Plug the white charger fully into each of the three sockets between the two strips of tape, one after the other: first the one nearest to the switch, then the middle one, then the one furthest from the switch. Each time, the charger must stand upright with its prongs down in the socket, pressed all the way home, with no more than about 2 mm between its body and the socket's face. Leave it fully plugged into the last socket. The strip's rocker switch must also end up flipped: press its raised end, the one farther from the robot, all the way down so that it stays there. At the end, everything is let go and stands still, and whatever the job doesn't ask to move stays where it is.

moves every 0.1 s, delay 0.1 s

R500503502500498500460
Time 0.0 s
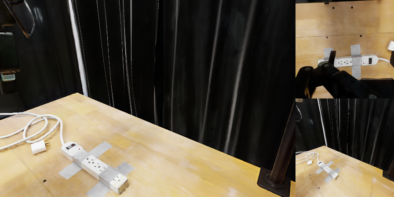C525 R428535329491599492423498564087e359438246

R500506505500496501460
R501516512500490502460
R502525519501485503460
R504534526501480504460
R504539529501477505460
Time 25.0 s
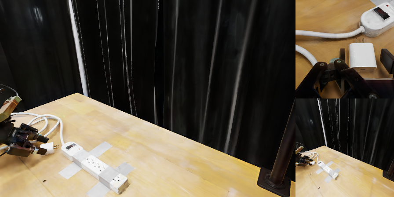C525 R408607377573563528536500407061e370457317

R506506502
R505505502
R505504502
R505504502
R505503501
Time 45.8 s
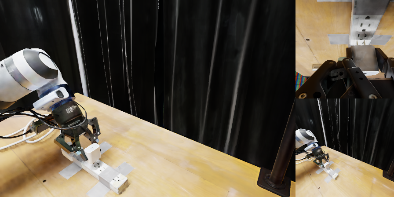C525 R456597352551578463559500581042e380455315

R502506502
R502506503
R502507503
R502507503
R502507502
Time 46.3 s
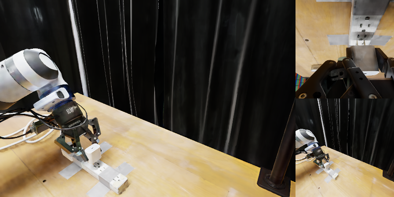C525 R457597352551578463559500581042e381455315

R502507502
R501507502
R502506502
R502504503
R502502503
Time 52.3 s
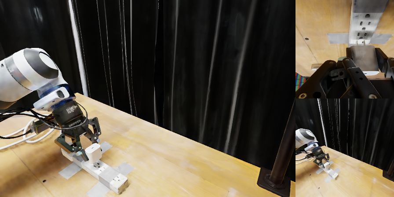C525 R457597352551578463559500581042e381455314

R500501502
R501501502
R501500502
R501500502
R500501502
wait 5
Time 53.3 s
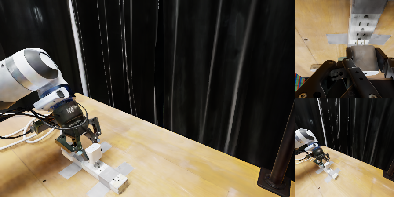C525 R457597353551578464559499581042e381455314

hold
R500502500
R500504500
R500505500
R500506500
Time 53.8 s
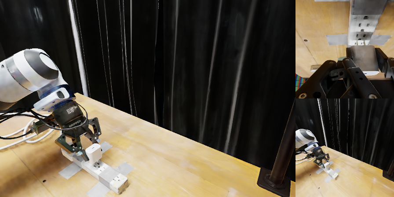C525 R457597353551578464559499581042e381455315

R501505500
R501505500
R501504500
R500503501
R500502501
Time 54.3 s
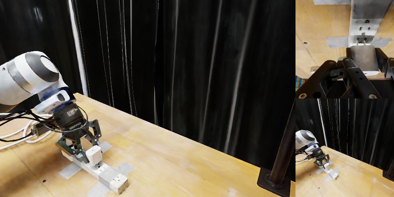C525 R457599352551578464559499581042e381456316

R500502501
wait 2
R500501500
R500502500
R500502501
R501502501
R501502501
R501502501
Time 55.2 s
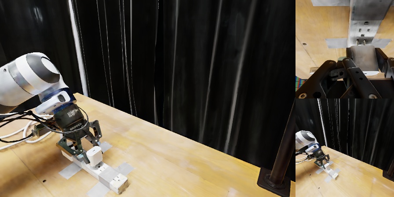C525 R457600353551578464559499581042e381457317

R501502501
hold
R500501501
R500502501
hold
R500502500
R499503500
R499503500
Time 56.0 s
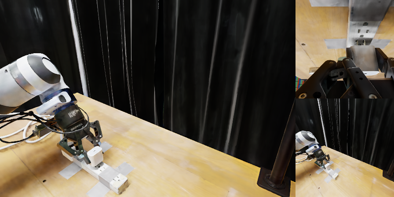C525 R458600353551578464559499581042e381457317

R499503500
R499502500
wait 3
R499505500
R498509500
R498512500
R498515500
R498516500
R498517500
R498518500
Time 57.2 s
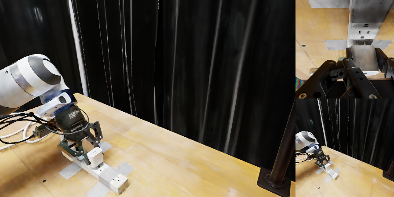C525 R458601353551578464559499581042e381458318

R498519500
R498520500
R498521500
R498521500
R498519500
R499517500
R499516500
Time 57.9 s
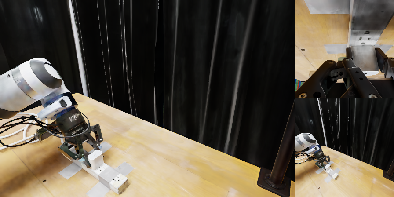C525 R458604353551578464559499581042e381459319

R499517500
R499518500
R499520500
R499521500
R499522500
R499523500
R499518500
R499514500
R499507500
R499501500
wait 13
R499496500
R500491501
R501486501
R501481502
R501477502
R501472502
R501469502
R501466502
R501466502
R501468502
R501471502
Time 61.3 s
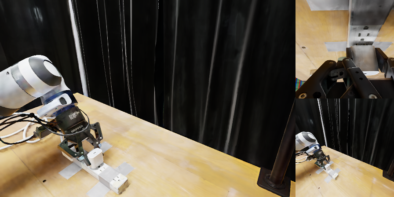C525 R458602353551578464560499580042e382458318

R502473501
R502478502
R501484499
R499491495
R498496492497499500490
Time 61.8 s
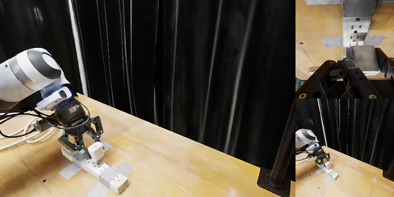C525 R458598355551579465560497580042e382456315

R498497492497499500490
R497499491497499500490
R497499491497499500490
R497498492
R497497493
R497497493
R497497493
R497497493
R497497494
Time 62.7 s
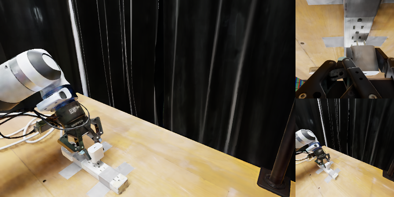C525 R458598354551579465560497580042e382456316

R498496495
R499495497
R500495498
R501495499
R501496499
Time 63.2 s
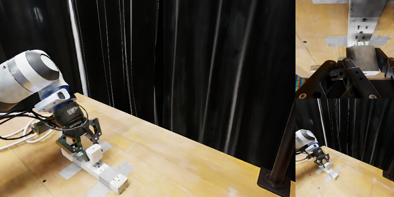C525 R457598353551578464559499581042e381456316

R500498499
hold
hold
hold
hold
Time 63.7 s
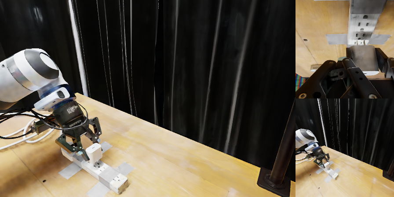C525 R457597353551578464559499581042e381455315

hold
R502500500
R504500498
R507500495
R511501493
R512501491
R513502491
R511504493
R510505495
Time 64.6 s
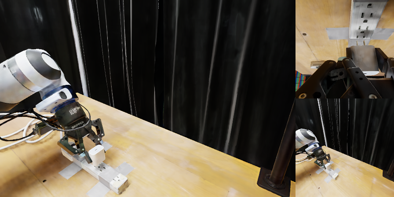C525 R461596349552577462560499580042e382455314

R507506498
R504506501
R503507502
R502507503
R502508503
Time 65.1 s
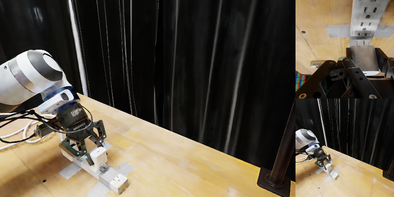C525 R462597348551577462560499580042e382455314

R503508503
R503508503
R503509503
R503509503
R503510503
R503510503
R504510503
R504510503
R504510503
R504510503
R504510503
R504509503
R503507503
R502504504
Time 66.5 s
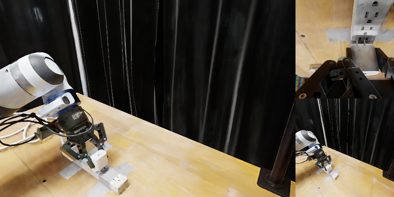C525 R462599348551578463559499581042e383456315

R502502505
R501501504
R501502503
R500502501
R501501501
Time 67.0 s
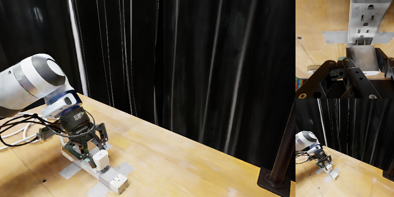C525 R463600349551578464559499581042e383457316

hold
hold
R501499501
R500500501
hold
R500501500
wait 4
R499505500
R499509500
R499512500
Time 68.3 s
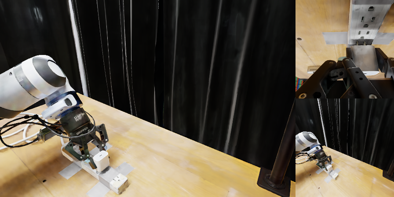C525 R463601349551578464559499581042e384458317

R499515500
R499516500
R499517500
R499518500
R499519500
R499520500
R499521500
R499519500
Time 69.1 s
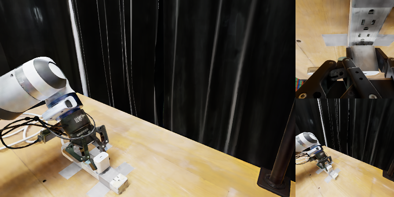C525 R463602349551578463559499581042e384458318

R499517500
R499516500
R499516500
R499517500
R499518500
R499520500
R499521500
R499522500
R499523500
R499518500
R499514500
R499507500
R499501500
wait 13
R499501500500500501520
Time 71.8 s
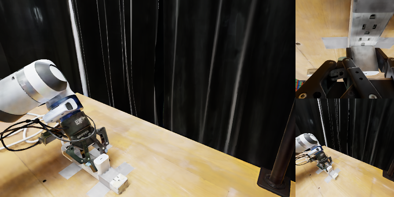C525 R463604349551578463559499581042e384460319

R499501500500500501520
R499501500500500501520
R499501499500500500513
R498501498500500500505
R498500498
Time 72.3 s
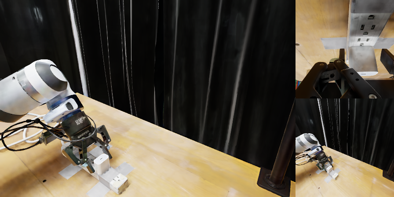C525 R464604349551578464559498581062e384460319

R498500498
R498500499
R498499499
R498499499
R498499499
R498499499
R498499499
hold
R499496500
R499493500
R497485501
R495476503
